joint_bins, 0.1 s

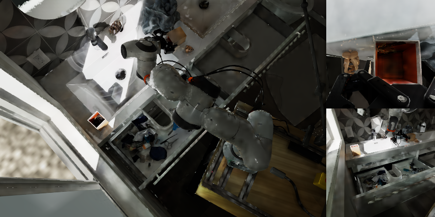R joints 17 54 -43 -85 -30 113 125, 590 -368 43, -38 -79 -48, 87 -49 12, 84. Camera 266 345 1240, 14 -26 -95, -88 -48 0

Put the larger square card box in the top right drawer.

128 128 128 128 128 128 128 254
